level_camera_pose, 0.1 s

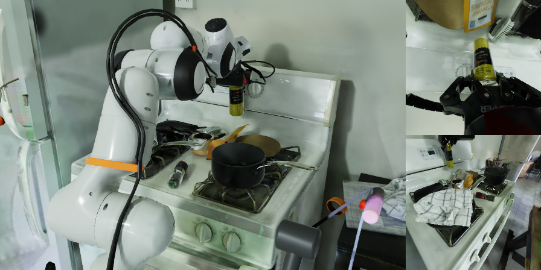R 127 422 1442, 26 74 62, -92 1 38, 56. Camera 656, 0 40 92, 100 1 0
R532606610526574562408501538056

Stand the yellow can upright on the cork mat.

R536605601528575560409500542016
